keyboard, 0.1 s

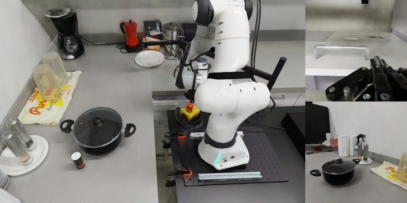R 255 945 974, 0 100 7, -100 0 -5, 0. Camera 929, 0 70 72, 100 0 0

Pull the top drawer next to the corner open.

> a8 r1
